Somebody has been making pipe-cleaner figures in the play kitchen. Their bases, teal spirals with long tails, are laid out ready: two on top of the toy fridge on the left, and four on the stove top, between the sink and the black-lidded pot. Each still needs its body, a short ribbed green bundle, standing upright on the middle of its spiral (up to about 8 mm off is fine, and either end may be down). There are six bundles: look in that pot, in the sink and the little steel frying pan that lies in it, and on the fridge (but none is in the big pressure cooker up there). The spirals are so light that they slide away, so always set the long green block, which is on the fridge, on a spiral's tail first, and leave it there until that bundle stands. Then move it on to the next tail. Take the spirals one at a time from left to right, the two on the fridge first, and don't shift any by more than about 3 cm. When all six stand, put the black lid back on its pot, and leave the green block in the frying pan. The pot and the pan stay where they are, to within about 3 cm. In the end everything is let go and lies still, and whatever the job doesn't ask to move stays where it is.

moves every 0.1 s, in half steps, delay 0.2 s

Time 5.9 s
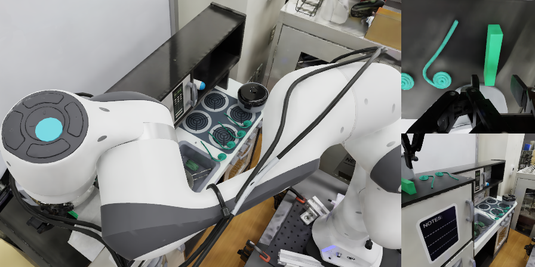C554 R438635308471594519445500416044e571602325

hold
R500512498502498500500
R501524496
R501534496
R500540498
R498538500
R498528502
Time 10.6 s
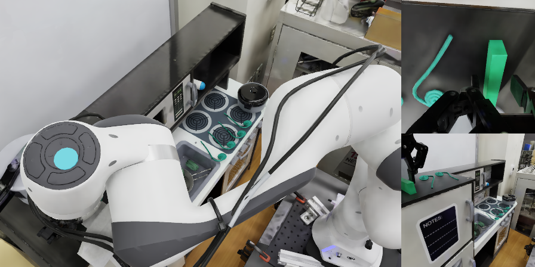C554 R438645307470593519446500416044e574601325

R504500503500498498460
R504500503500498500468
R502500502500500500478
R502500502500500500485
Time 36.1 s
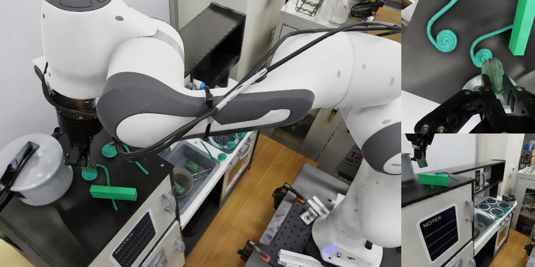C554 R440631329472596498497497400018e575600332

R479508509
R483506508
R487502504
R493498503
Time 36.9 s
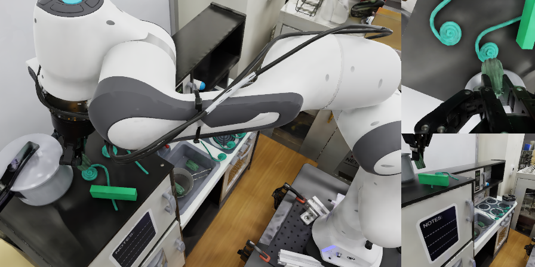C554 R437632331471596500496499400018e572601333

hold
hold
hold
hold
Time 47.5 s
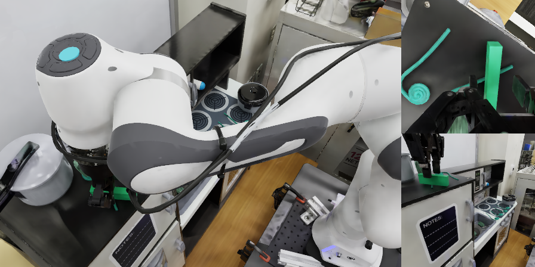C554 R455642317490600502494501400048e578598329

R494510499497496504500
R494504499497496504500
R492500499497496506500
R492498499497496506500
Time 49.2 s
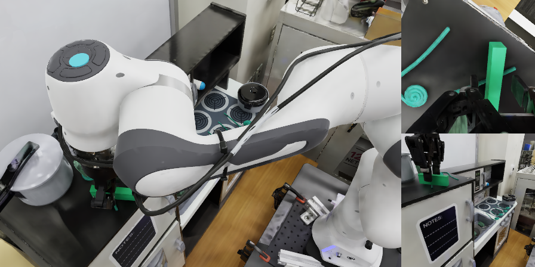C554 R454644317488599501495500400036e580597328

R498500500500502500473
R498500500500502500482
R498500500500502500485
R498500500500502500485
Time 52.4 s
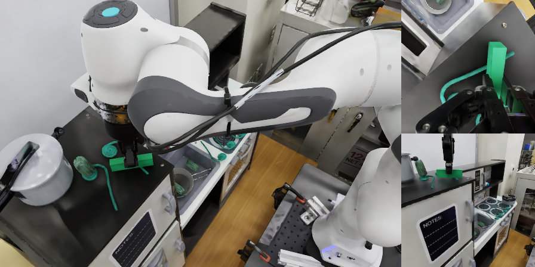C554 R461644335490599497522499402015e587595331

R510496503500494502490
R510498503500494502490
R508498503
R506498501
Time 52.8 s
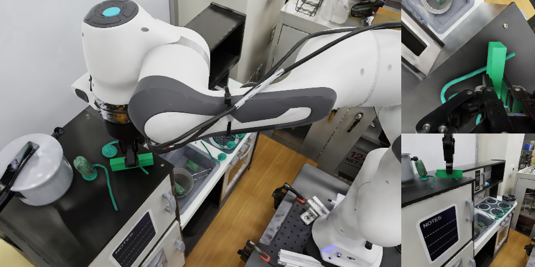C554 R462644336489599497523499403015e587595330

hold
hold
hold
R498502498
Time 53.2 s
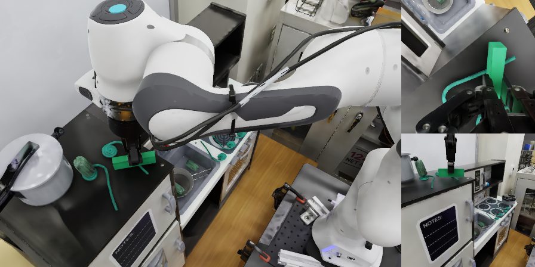C554 R463643336489599497525499403015e589595330

hold
hold
hold
hold
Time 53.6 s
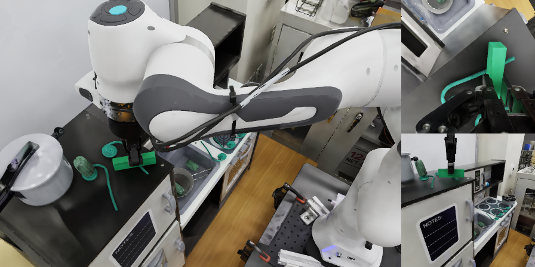C554 R463644336489599497525499403015e589594330

R498500500500500500517
R498500500500500500517
R498500500500500500517
R498500500500500500509
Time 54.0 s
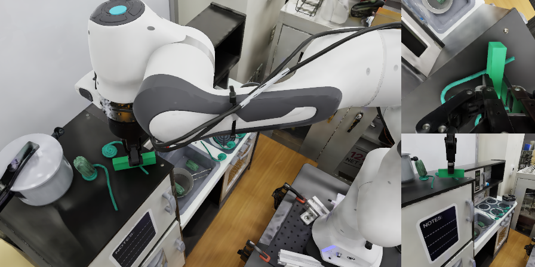C554 R463644336489599497525500403022e589594330

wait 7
R498490500
R498480500
R498462500
R500448500
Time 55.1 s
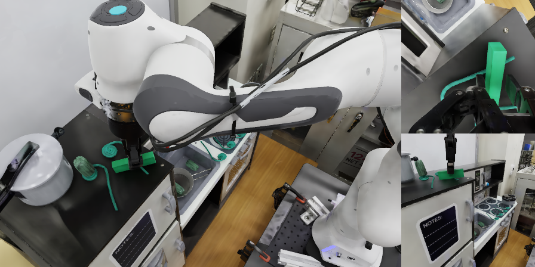C554 R462643336488599497525500403032e589594330

R533436497498518498533
R564430493496534497533
R590448489496542497530
R609464483496544497521
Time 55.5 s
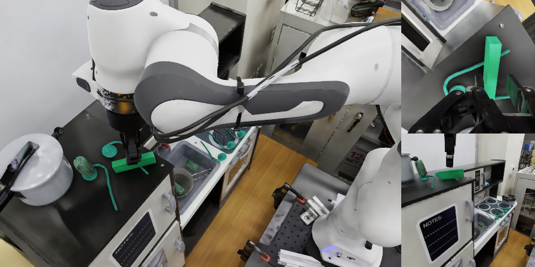C554 R464636335487599497520499402043e591594329

R620486483499542496513
R625502485499542496500
R627512486497542495500
R625516489496542497500
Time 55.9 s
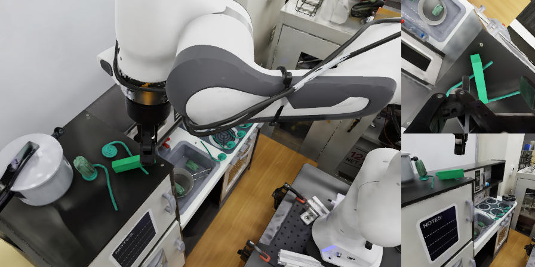C554 R476630333486599498501498400064e602592325

R624520491498542498500
R622522493498544500500
R616522494498542500500
R611534502498544500500
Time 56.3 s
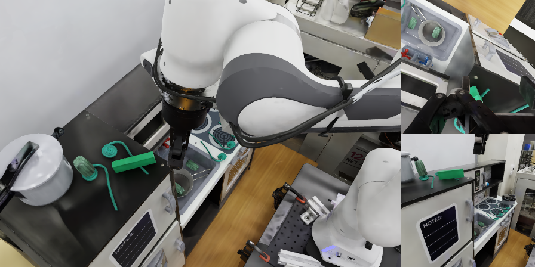C554 R491631331486599498482496402064e617592319

R606546509498544500500
R597554514498542500500
R579568525500544502500
R566578534499544504500
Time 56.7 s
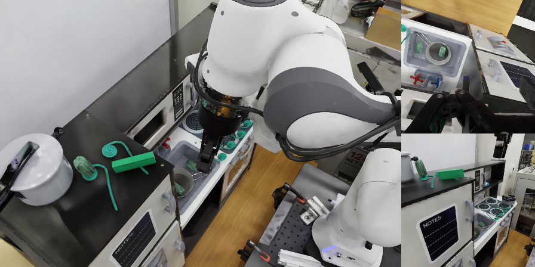C554 R506635331487599499464494407064e630595313

R555580536499542504500
R542584542500544502500
R532586547500544502500
R524582546498542502500
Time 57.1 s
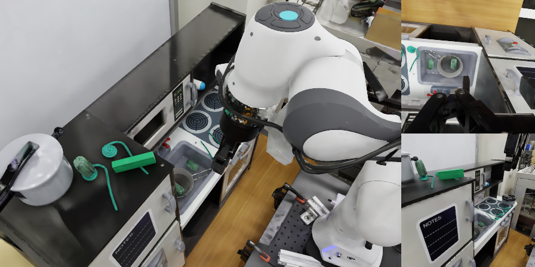C554 R513645336486599501448493415064e638598308

R515584549498542502500
R509584550498544502500
R503580547500542502500
R499580548500542500500
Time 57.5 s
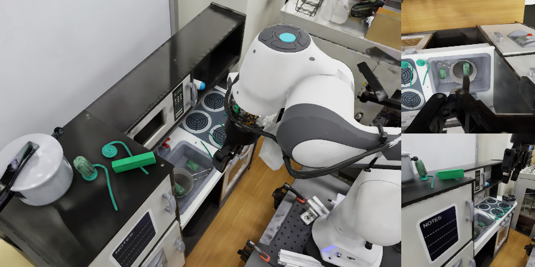C554 R515657343485599501432491427064e640600305

R495582548500542500500
R491578547500542500500
R485580548500542498500
R483582550498542498500
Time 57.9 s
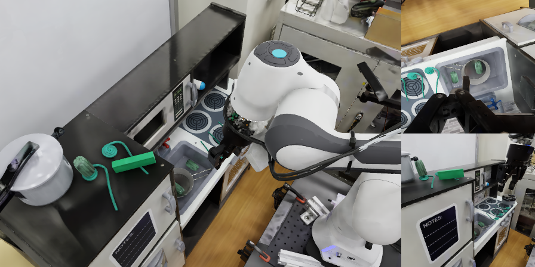C554 R514669350484599503420489441064e637600304

R479578548498540498500
R477580549498540498500
R475582551498542498500
R475578549496540497500
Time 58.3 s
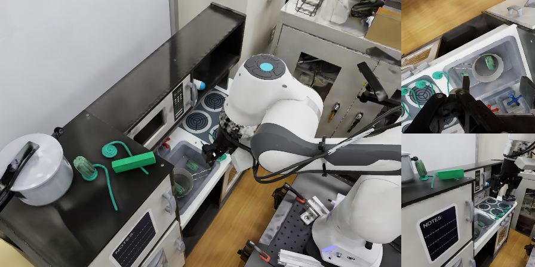C554 R512680358484599505410488457064e631597305

R475580549496540497500
R473580551496540499500
R473580549496540497500
R473582549496540497500
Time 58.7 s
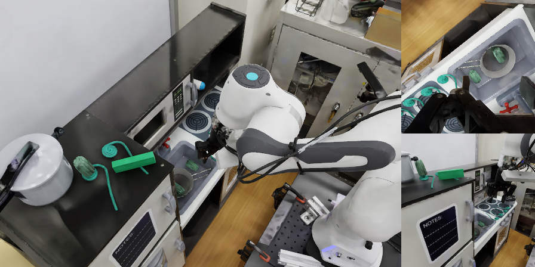C554 R508691365484599506404486475064e622595308

R471582550498540498500
R471582550499538496500
R472582553499538496500
R468584552498538498500
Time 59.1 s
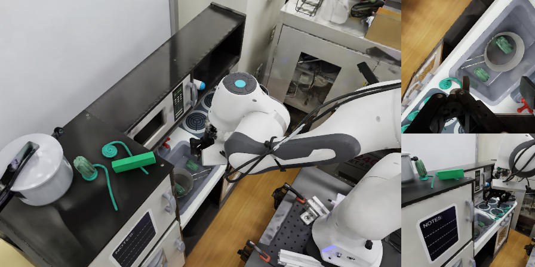C554 R505703372485599507401485495064e612593315

R466580552496538497500
R462580551496538497500
R458580553496538497500
R456582552496538499500
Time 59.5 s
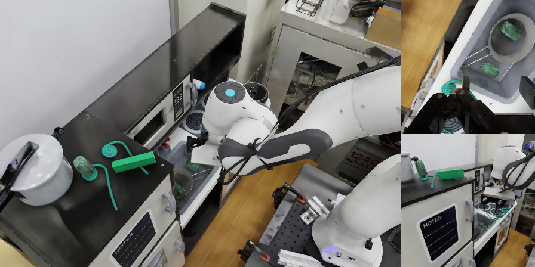C554 R503715380487599510402486513064e602592325

R454584552494538501500
R455586550494538501500
R457582548494536501500
R464562539494526499500
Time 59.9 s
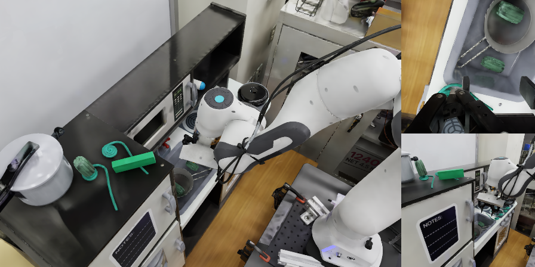C554 R499726387489599511406486531064e593594338

R469556534496524499500
R472548528496522499500
R475542523498520500500
R475538517498516500500
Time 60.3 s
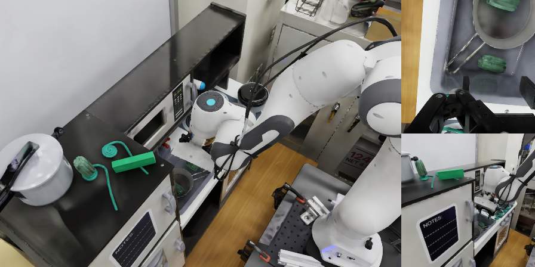C554 R496735393490599510411487544064e587598348

R478532513500514500500
R480528511500512500500
R482524512500510500500
R484522512500510500500
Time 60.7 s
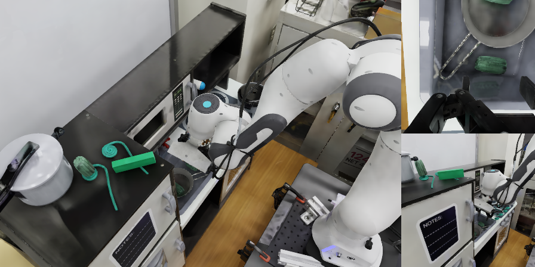C554 R494740395490599509414487550064e583601353

R484520512502510500500
R484520512502510500500
R487516508500506500500
R487510506
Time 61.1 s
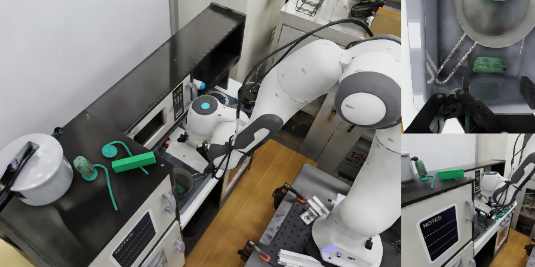C554 R494743396490599510416487553064e581602355

R489506505
R489502505
R491502505
R492502503
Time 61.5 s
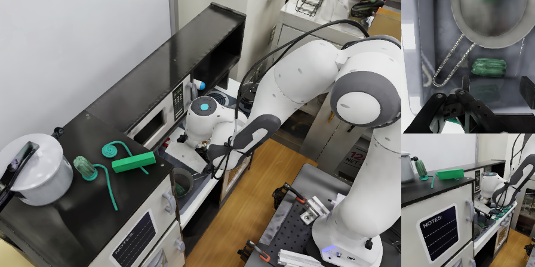C554 R493744396490599509417487554064e580603356

R493502503
R496502501
hold
hold
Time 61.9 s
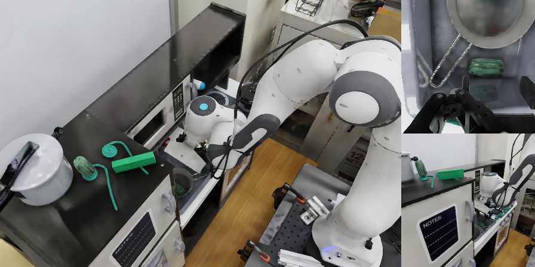C554 R492744397490599510417486555064e580603357

hold
hold
hold
hold
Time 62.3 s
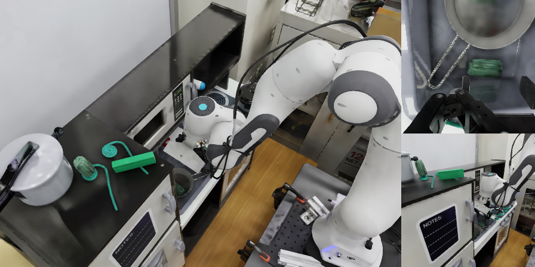C554 R492745397490599510417486555064e579604357

hold
hold
hold
hold
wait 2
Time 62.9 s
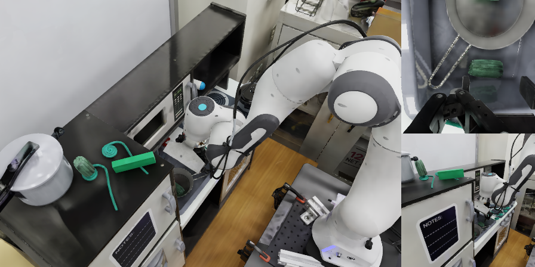C554 R492745397491599510417487555064e579604357

R502512500
R502524502
R502536502
R499548504
R495550505
R489546507
R487540506
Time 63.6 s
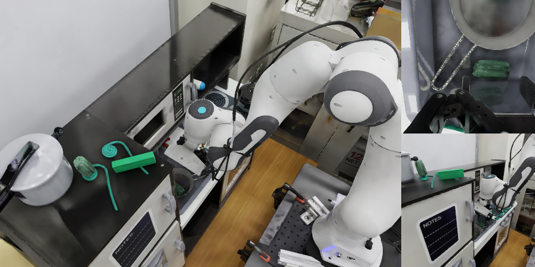C554 R494749397493599510417489555064e578605359

R487530506
R487526506
R487524506
R489526507
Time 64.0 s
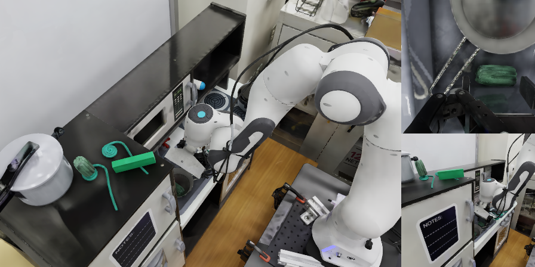C554 R493753397493599509417489555064e575607361

R489528505
R491526505
R492524503
R493524503
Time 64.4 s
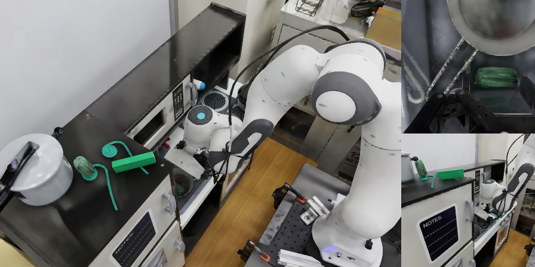C554 R493755397492599510417488555064e574608361

R496522501
R496522501
R496522501
R498522500
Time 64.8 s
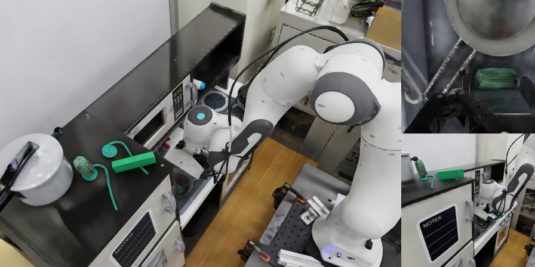C554 R492755398492599510417487555064e574609361

R500522498
R500522498
R503520496
R503520496
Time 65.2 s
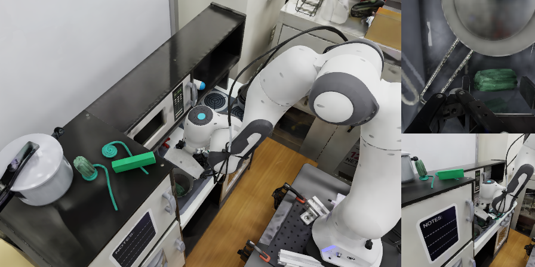C554 R491755398491599511417487555064e573609361

R503520496
R500508498
R500496498
R500496498502498502500
R500494500503498505500
R500498500503498505506
R500500502501500504506
R500506500501500504505
R500512500
R500512500
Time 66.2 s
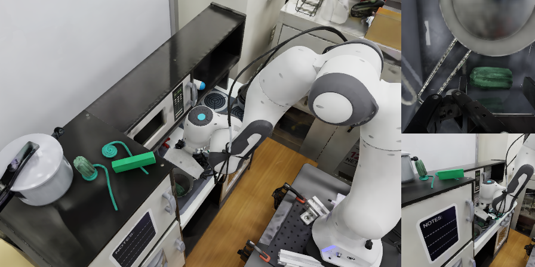C554 R491755398490599511417486554070e573609361

R500514498
R500514498
R498510500
R498506500
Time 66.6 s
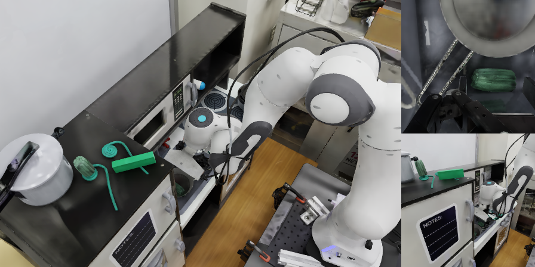C554 R491757398490599512417486554070e572610362

hold
hold
R496498501
R496498501
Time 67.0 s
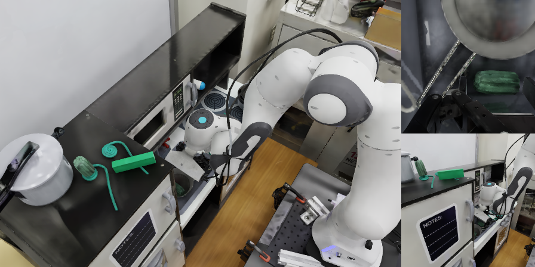C554 R492758398490599511417486554070e572610362

hold
hold
hold
R504500499
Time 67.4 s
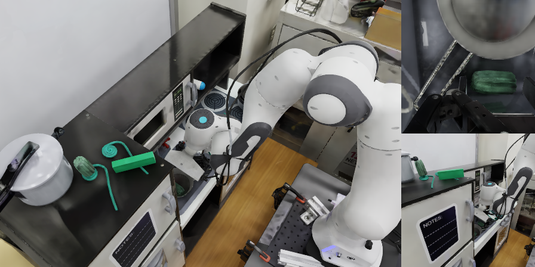C554 R491758398489599512417484554070e571610362

R504500499
R504500499
hold
hold
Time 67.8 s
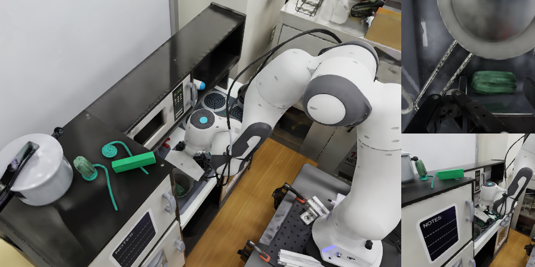C554 R491758398489599512417484554070e571610362

hold
hold
R500498500500500500460
R500498500500500500460
R500498500500500500460
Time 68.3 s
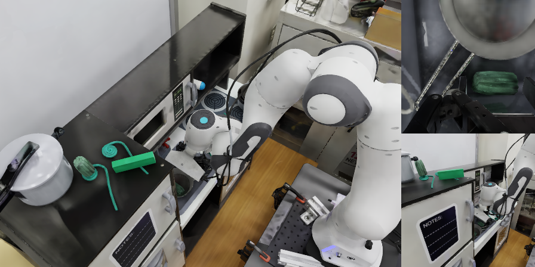C554 R491758398489599512417484554068e571610362

R500498500500500500460
R502498500500500500460
R502498500500500500460
R502498500500500500460
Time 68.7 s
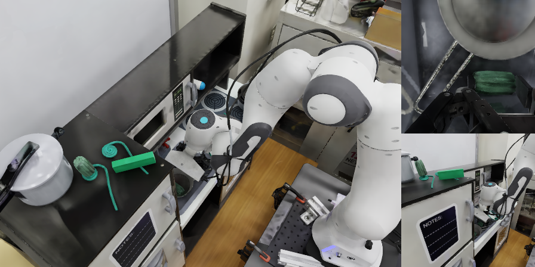C554 R491758398488599512417484554052e571610362

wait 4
R504484499
R507470497
R509446493
R512428490
R525394481499490496490
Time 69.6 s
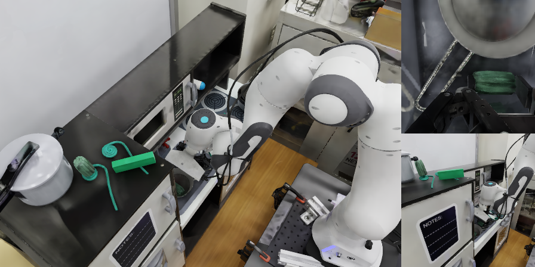C554 R491755398487598512418483554052e574608360

R538366475499478494490
R549346471499468494490
R559338470501464494490
R563336467501462494490
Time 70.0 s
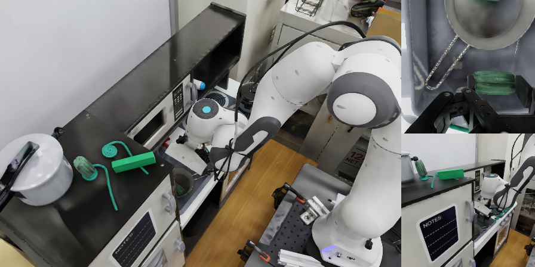C554 R492739396487599511415483549052e583601352

R564338465501460494490
R562340462501458494490
R558342462501456496490
R552342461500456498490
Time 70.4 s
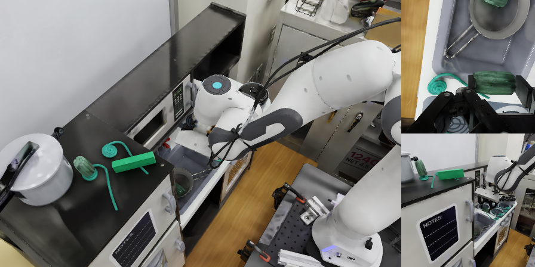C554 R500716393487599509407485533052e597593334

R546342460498454498490
R536340461498452498490
R524336461496450499490
R505334464494450499490
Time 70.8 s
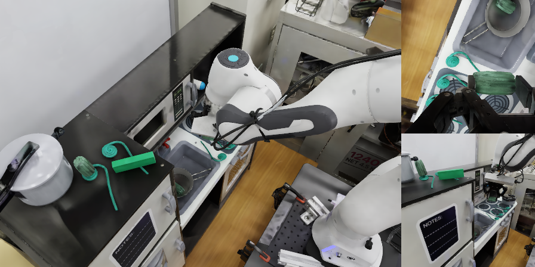C554 R509693390488599509402487513052e609592318

R492334469492448499490
R465338477492446499490
R443342486492444499490
R407362499492444497490
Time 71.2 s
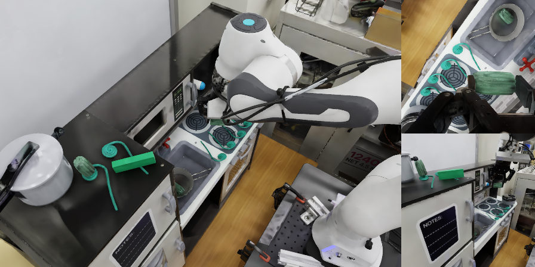C554 R511669386488599507401488491052e616593311

R379382513491442495490
R369420524491446493490
R366452534491452493490
R370472536491456493490
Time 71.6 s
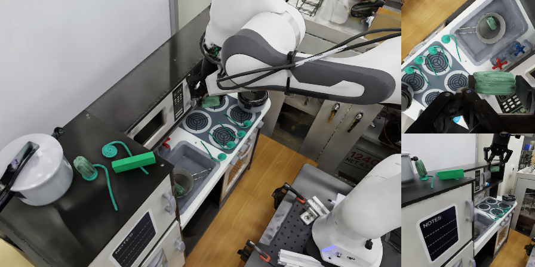C554 R501648385486599504406488467052e612592318

R397482528493464493490
R400480524493464493490
R400476522495464493490
R398474520495464495490
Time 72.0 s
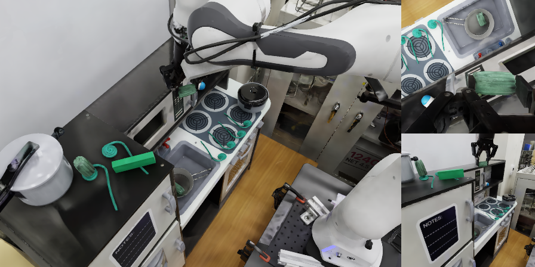C554 R487646390488599501413490452052e600592331

R404478519494466497490
R417494518494468497490
R431506516494470497490
R444514512495472495490
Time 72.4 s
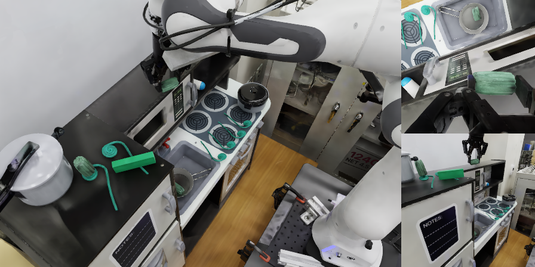C554 R476643392489599499420491441052e590595339

R452514509497476495490
R459512506496478497490
R463508503496480497490
R467508503496482497490
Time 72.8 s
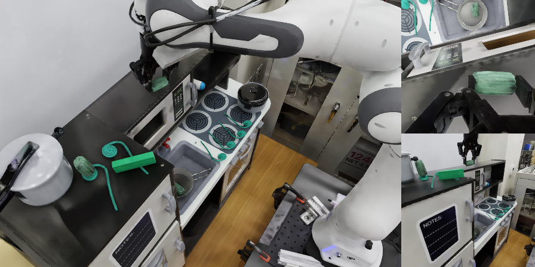C554 R470646394491600498426492434052e584598345

R469508504496482497490
R469508504496484497490
R473506502496486497490
R478504501496488499490
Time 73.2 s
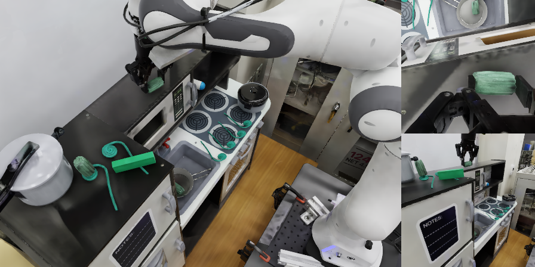C554 R468647395491600498429492430052e582599347

R482502499496490499490
R486502498496490499490
R486500498496492499490
R486500498496492499490
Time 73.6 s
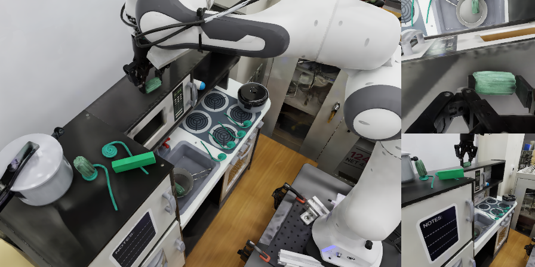C554 R466647395491600498430492429052e580600348

R486500498496494499490
R490500501
R494500501
hold
